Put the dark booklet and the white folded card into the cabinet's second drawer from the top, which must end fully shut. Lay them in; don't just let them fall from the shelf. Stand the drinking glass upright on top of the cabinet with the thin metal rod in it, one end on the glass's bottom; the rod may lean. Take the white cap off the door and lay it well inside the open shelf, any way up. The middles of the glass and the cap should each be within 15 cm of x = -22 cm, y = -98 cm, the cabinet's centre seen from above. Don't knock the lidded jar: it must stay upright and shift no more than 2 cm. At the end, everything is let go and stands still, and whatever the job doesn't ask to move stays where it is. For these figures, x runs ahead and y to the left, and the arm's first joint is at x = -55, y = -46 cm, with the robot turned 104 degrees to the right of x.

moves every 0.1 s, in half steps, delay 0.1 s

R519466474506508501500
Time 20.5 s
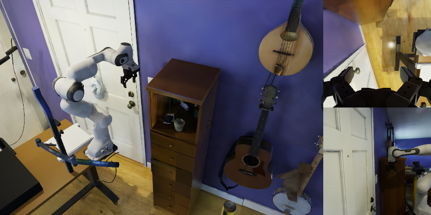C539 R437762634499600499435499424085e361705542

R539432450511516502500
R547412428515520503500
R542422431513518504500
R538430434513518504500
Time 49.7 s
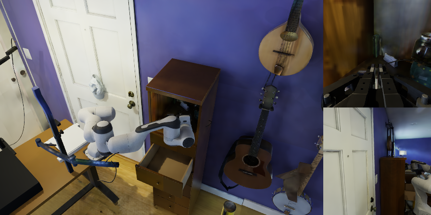C539 R530776565494523597600500506006e414761495

R500504500
hold
hold
R500502500498500500522
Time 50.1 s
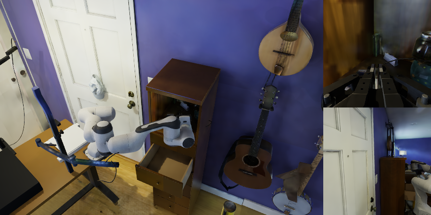C539 R530777565494523597600500506006e414761495

R500502500498500500522
R500500500498500500521
R500500500500500500512
hold
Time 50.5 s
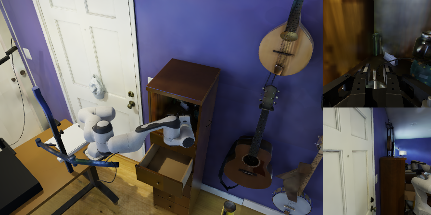C539 R530777565494524597600500506027e414760495

hold
hold
R499500486493500497500
R500500469489500494500
R492500461482500491500
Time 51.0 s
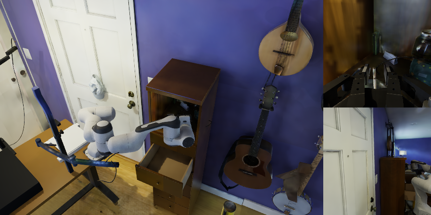C539 R531777563495526596600499506028e414760495

R487504464480500490500
R477514474475502488500
R473516477475502488500
R479512488484500493500
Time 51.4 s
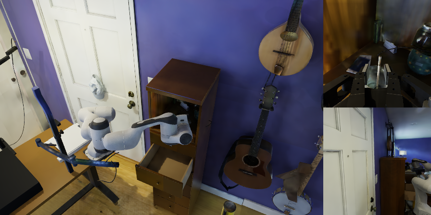C539 R528779556498542591599492506028e409754495

R482510493489500494500
R487514496489500494500
R481514496487502494500
R483506495491500494500
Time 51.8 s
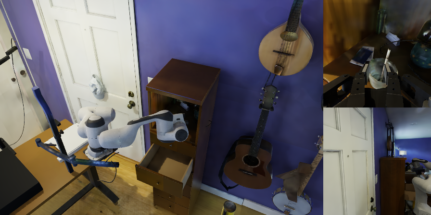C539 R524781554500550586599488507028e404751495

R487508498493500495500
R489510498493500497500
R487510498491502496500
R487508498491502496500
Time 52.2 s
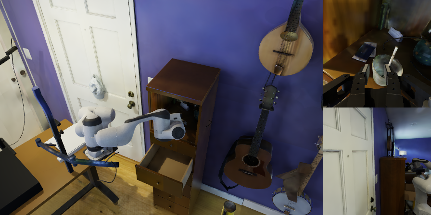C539 R522783553502555583599485507028e400749495

R490506500493500497500e487500498
R496502501e498506498
hold
hold
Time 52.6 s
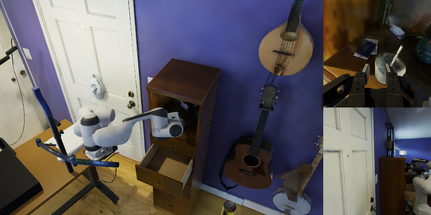C539 R520784553504558581598484507028e398748495

hold
hold
R501512516
R502522530
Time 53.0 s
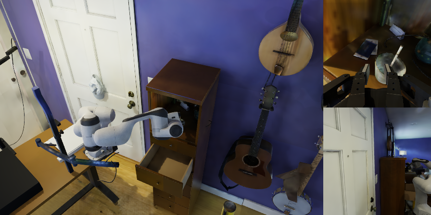C539 R520784553503558581598484508028e398748495

R504524530
R502518522
R499514515
R499514516
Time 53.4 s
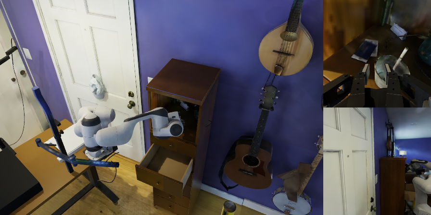C539 R520788559503558581598484508028e399749495

R499514515
R500508508
R500508508
R502508510
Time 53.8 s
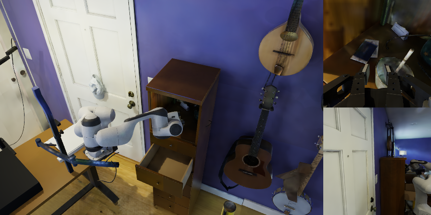C539 R520790561503558581598484508028e399749494

R500512512
R500510512
R501506506
hold
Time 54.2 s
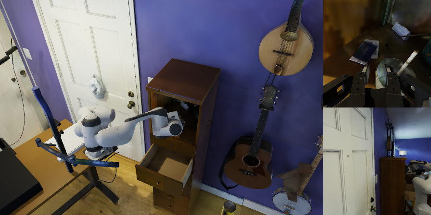C539 R520792564503558581598484508028e399749494

hold
hold
hold
R500500500502500500472
R500500500502500500472
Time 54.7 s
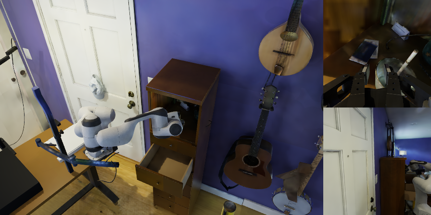C539 R520792563503558581598484508027e399749494

R500500500500500500475
R500500500500500500484
R498500500500500500490
R500500500500500500490
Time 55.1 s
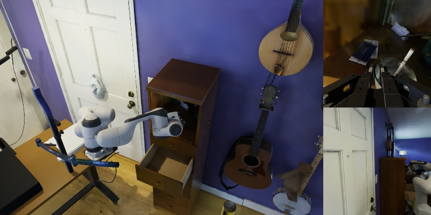C539 R520792564503558582598484508010e399750494

R500500500500500500490
hold
R498474488500504500490
R497448476500508500490
R491420455500512500490
R486416446500512502490
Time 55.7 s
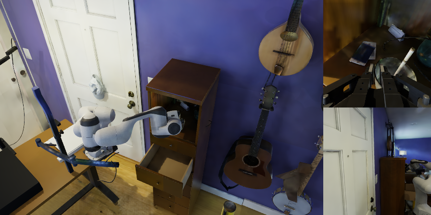C539 R520785560507558581599484503010e396748495

R484414438502512500490
R482412436502512500490
R482414436500514502490
R482414436500514502490e470492504
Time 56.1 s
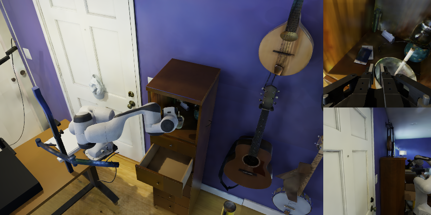C539 R517767546515558580598484493010e388743496

R482412440500514500490e474494503
R481410441502514500490
R481408445500514500490
R482402450500512500490
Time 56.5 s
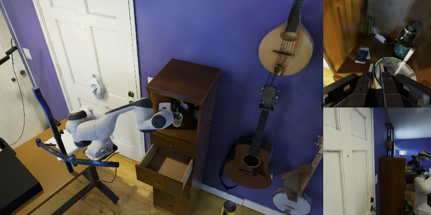C539 R513749533524558578597484482010e382740497

R489396463500512500490
R490394469502512500490
R492394481502510500490
R494392489500510500490
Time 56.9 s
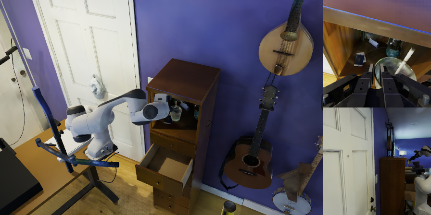C539 R511728526532557575595483473010e382734501

R499390506500510500490e530474519
R503390518500508500490e534474520
R506398531502506500490
R512404541500508502490
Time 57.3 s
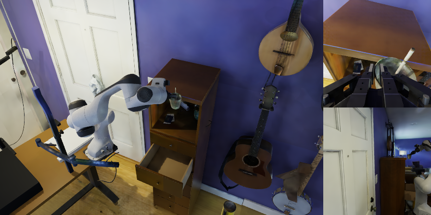C539 R511705528537557573593483467010e386727506

R515418566500506502490
R519430578
R522460573
R520480561
